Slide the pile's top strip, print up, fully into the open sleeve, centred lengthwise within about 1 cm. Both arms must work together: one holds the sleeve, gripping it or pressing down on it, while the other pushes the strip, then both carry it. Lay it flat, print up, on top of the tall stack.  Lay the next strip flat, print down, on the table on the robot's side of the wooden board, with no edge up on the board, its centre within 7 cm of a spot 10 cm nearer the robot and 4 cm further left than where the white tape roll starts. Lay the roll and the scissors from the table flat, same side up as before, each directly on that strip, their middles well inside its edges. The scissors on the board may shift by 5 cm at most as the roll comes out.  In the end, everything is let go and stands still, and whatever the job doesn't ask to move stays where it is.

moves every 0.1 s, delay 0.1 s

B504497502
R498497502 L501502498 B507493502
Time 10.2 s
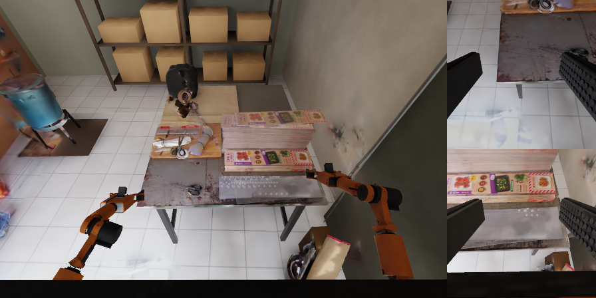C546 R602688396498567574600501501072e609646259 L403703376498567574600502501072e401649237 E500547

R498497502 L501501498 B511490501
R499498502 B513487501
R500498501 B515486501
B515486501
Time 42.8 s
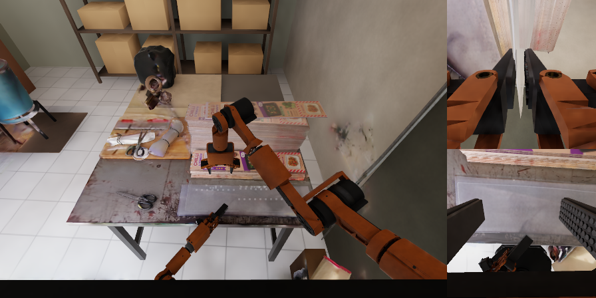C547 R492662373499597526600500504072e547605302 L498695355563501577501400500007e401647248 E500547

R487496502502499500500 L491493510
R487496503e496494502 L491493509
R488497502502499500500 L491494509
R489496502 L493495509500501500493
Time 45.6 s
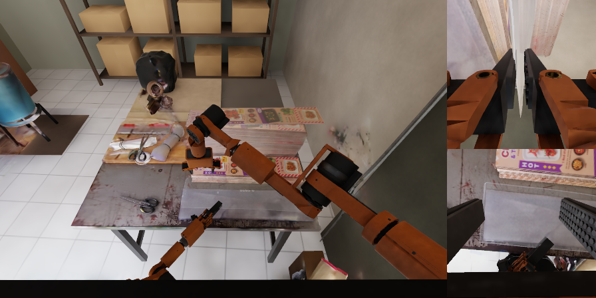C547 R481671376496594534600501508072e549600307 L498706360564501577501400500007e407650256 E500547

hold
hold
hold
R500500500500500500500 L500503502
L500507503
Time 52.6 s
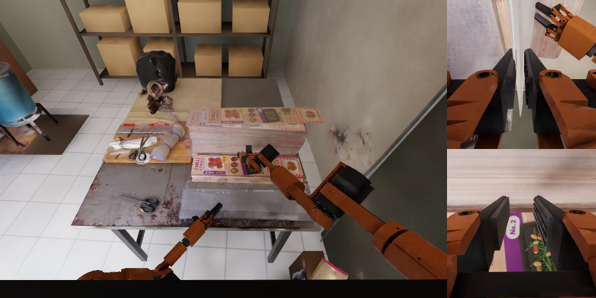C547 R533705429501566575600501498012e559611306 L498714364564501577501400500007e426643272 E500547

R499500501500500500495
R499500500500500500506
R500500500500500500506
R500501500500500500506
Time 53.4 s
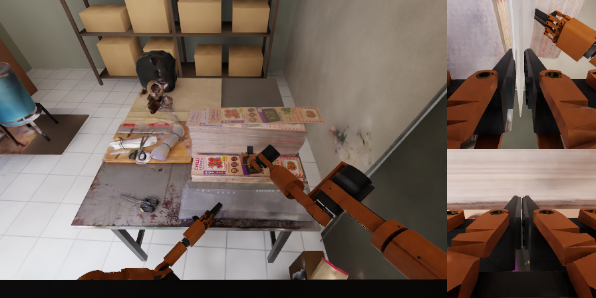C547 R532705430501566575600501498001e558609306 L498714364564501577501400500007e426643272 E500547

R499501500500500500505
R500500500500500500505
R500500500500500500505
R500501500500500500505
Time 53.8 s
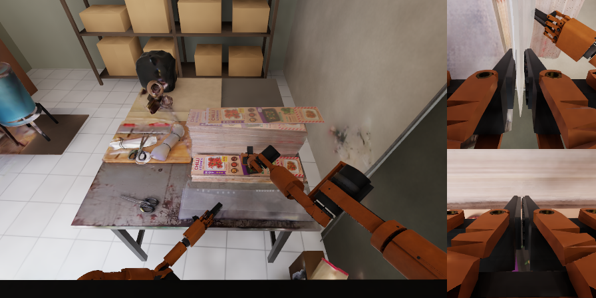C547 R532705430501566575600502498001e558609306 L498714364564501577501400500007e426643272 E500547

R500501500500500500505
R501505503500500499505
R500506505500501499505
R500509508499503498505e495518504 Le438549454
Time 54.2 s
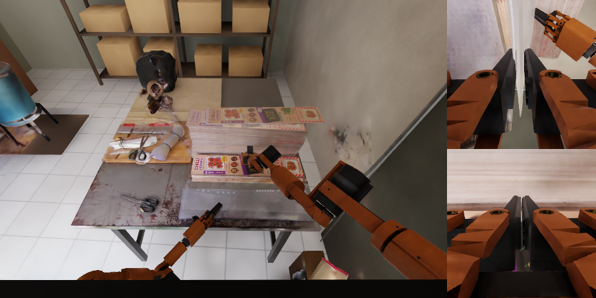C547 R533706431501565576600501498001e558611307 L500712365564499577500400499007e422647269 E500547

R498509507499502498505 L495505496e452543462
R498507506499502498505 L496505497e473529478
R499507504500501499505 L498503499
R500509502500500500505e505513502 L499503499
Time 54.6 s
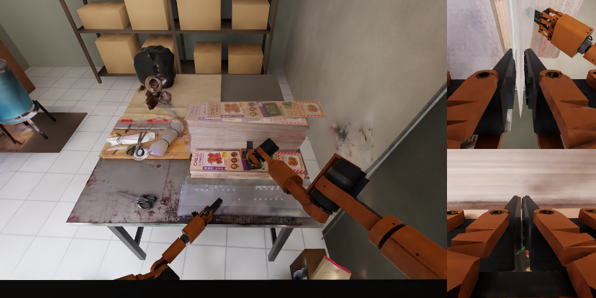C547 R527696432504566575600499496001e551603308 L494700364564500577501400500007e403646258 E500547

R501509502500500500505e506512501
R501508501500500500505
R500507499500500500505
R500505496500500500505 L500496500
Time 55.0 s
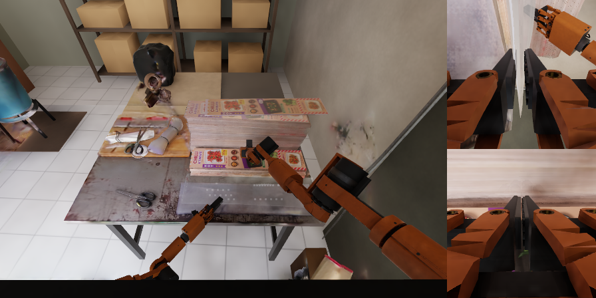C548 R530701433503566575600499497001e556609307 L497704363564501577501400500007e405652256 E500547

R500504493500500500505 L500496500
R501501489500500500505 L500496500
R501500486500500500505 L501497500
R501500484500500500505e554545490 L501497501e497505496
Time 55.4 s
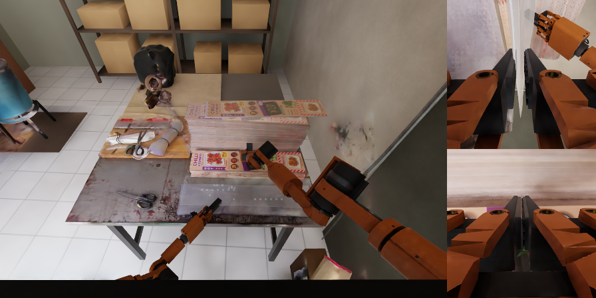C547 R535704432503565576600499496001e562614308 L500707366563502577501400501007e409653259 E500547

R497499485500500501505e580570488 Le495510495
R512503478499500498505e576565484 L500507499
R515503478499501498505e544537486 L500503500
R510505489500501499505
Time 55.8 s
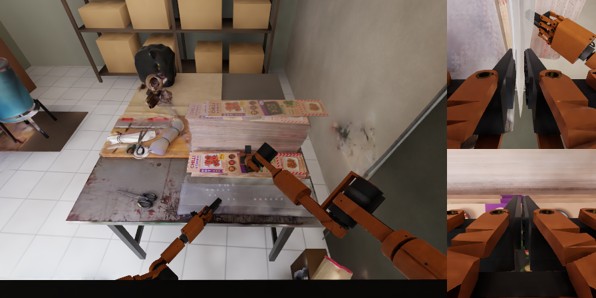C547 R533703427503566575600500497001e573623305 L500707365564502577502400501007e409653259 E500547

R503502494500500500505
R500502493500500500505
R501502494500500500505
R501502494499500500505
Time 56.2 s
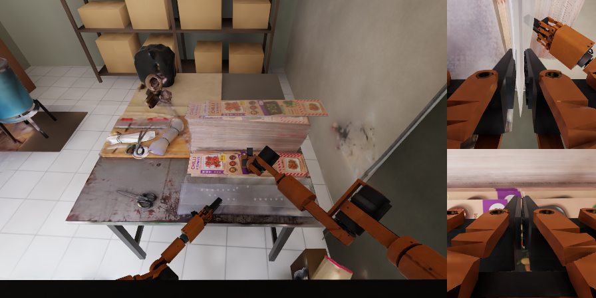C547 R533703424502565576600500497001e577626303 L500707365564501577501400500007e409653259 E500547

R502502494499500500505
R501502495500500500505
R501502497500500500505
R500502498500500500505
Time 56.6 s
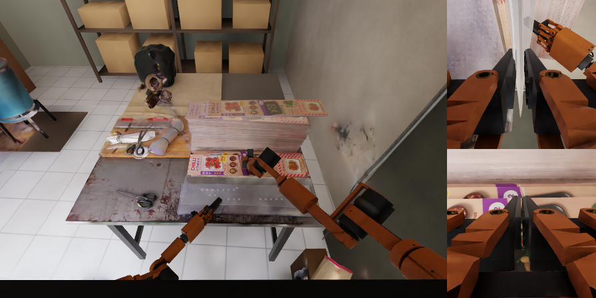C547 R534703423502566575600500497001e578628302 L500707365564501577501400500007e409653259 E500547

R500501499500500500505
R500502499499500500505
R500502499499500500505
R500501500500500500505
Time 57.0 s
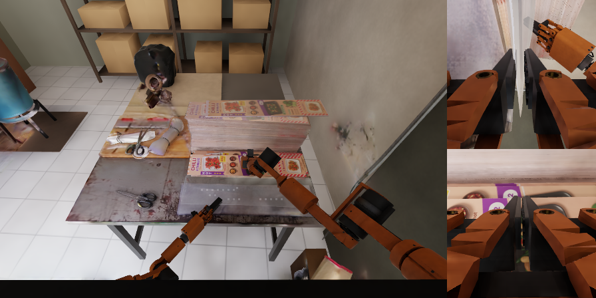C547 R534703423502566575600500497001e579628302 L500707365564501577501400500007e409653259 E500547

R500501500500500500505
R500501499500500500505
R499501499500500500505
R500501500500500500505
R500501500500500500505
R500500500500500500505
R500500500500500500505
R502501496500500500505
R504501492500500500505
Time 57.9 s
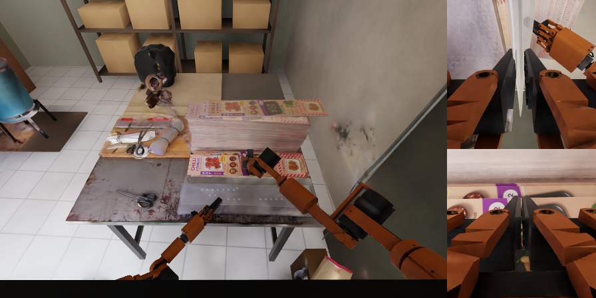C547 R534703422502566575600500497001e580629301 L500707365564501577501400500007e409653259 E500547

R505501488500500500505
R505501485500500500505
R504502483500500500505
R503502482500500500505
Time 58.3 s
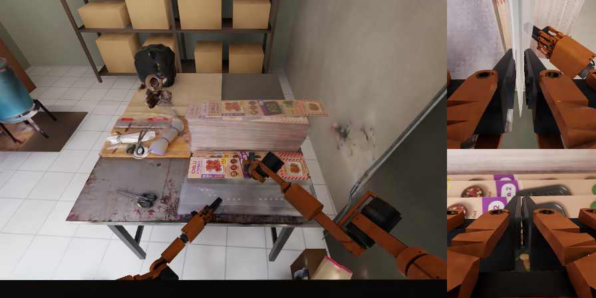C547 R535703416502565576600500497001e584633297 L500707365564501577501400500007e409653259 E500547

R501501481499500500505
R500501480499500499505
R500501481496500500505
R500501482493500500505
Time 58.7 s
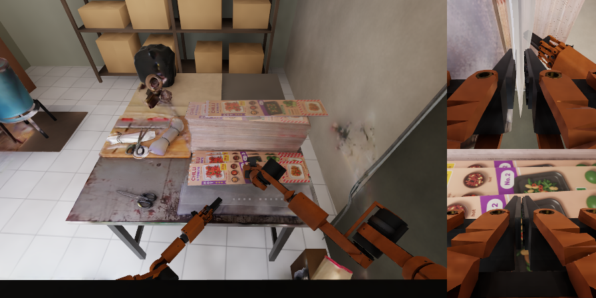C547 R535703408502568574600500498001e588636294 L500707365564501577501400500007e409653259 E500547

R500501489495500500505
R500501491493500501505
R500501490489500501505
R500501490490501501505e493495506
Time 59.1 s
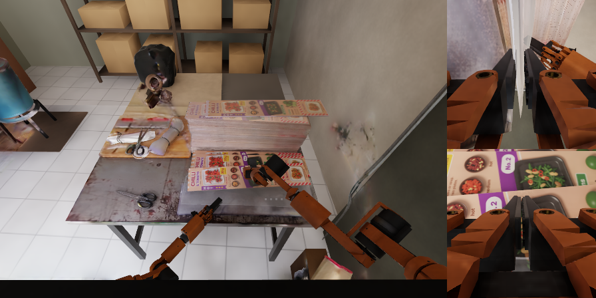C547 R535704404502576565600500498001e588636295 L500707365564501577501400501007e409653259 E500547

R500500495495501500505e494498502
R500501495495500500505
R500501494493500500505
R500501494493500501505
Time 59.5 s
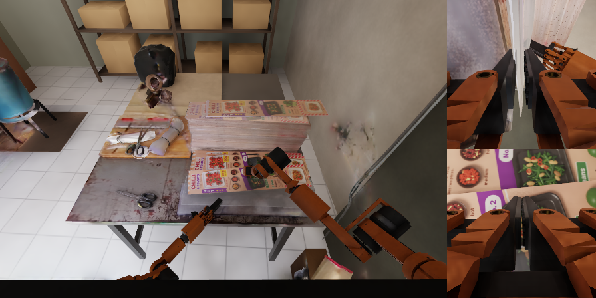C547 R536704401502582558600500497001e587634297 L500707365564502577501400501007e409653259 E500547

R500500495494500500505
R500500495494500500505
R500500495494500500505
R499500497497500500505
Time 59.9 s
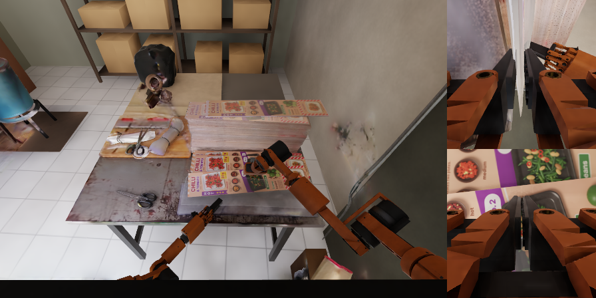C547 R536704399502587550600500497001e586632299 L500707365564502577501400501007e409653258 E500547

R500500500500500500505
R501501500500500500505
R501501500500500500505
R499500500500500500505
R500494501499500500505
R500488502499500500505
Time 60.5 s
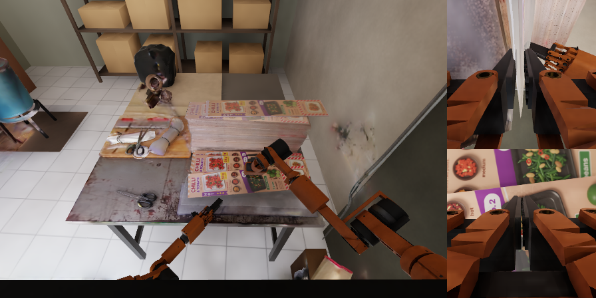C547 R536704398502587548600499497001e585631300 L500707365564501577501400501007e409653258 E500547

R501489502499500500505
R505492503498500500505 L500499499
R510492505498500500505 L500498497
R511491506498500501505 L500498497
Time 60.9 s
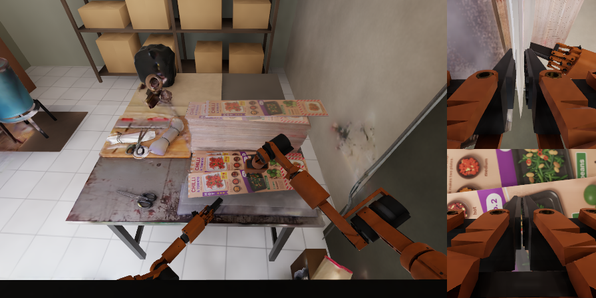C547 R537701399502589546600499498001e586629302 L501706365564501577501400500007e409653258 E500547

R512492505497501500505 L499499496
R512492506497501500505e498495505 L499499497
R511492506497500500505e499496504 L500499497
R510493504497500501505 L500499497
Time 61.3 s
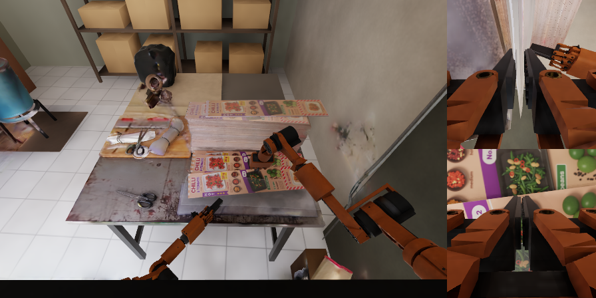C547 R543698401502591541600499497001e587627305 L501705364564501577502400500007e408653256 E500547

R510494504498500500505 L500498498
R512494506498500500505 L500497499
R513495506498500500505 L499497499
R513495506498501500505 L499497499
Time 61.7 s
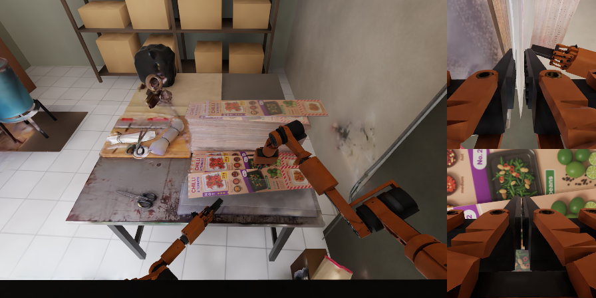C547 R547696402501593538600499498001e588624307 L501704363564501577502400500007e407654255 E500547

R512494506498501500505e499496503 L500497499
R513494507498500500505e498496503 L500497499
R513495506498500501505 L500497500
R511495505498500501505 L500498500
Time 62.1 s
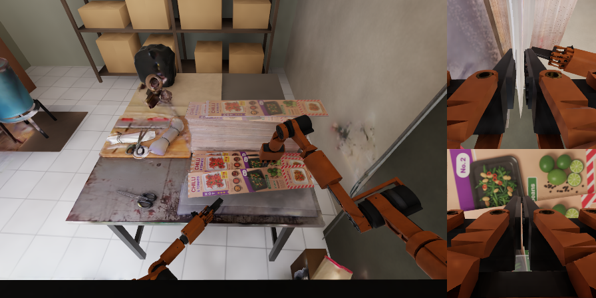C547 R552694404501594534600500498001e589622309 L501702363564501577502400500007e406654253 E500547

R511496506498500500505 L500498499
R513497507498501500505 L499497499
R513497507498501500505 L499497500
R513497506498500500505 L500497500
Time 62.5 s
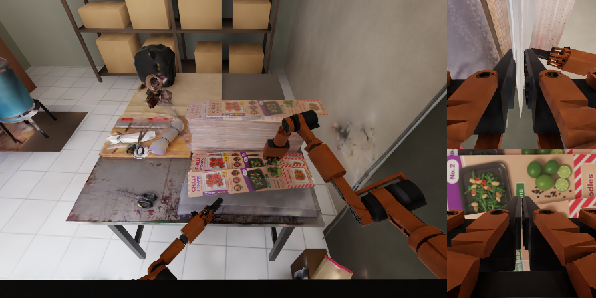C547 R557693406501595531600500497001e590619311 L501701362564501577502400500007e405654252 E500547

R513496506498500500505 L500497500
R513497506497500500505e496492506 L500497499
R512497506498500500505e495491505 L500497499
R510497506498501500505 L500497500
